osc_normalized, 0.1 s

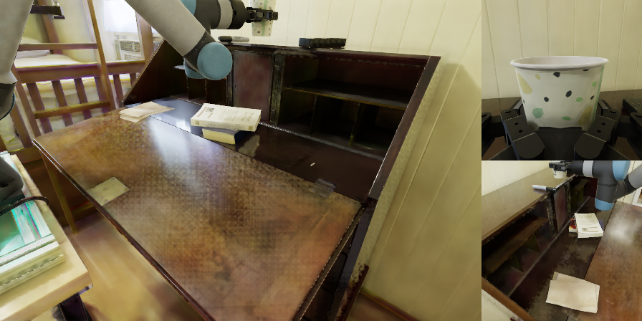R 759 -122 331, 99 -13 0, -13 -99 0, 75. Camera 70 -665 294, 65 59 -47, 68 -73 2

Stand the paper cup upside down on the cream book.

[-0.097, 0.012, 0.076, 0.000, 0.000, 0.000, -0.76]
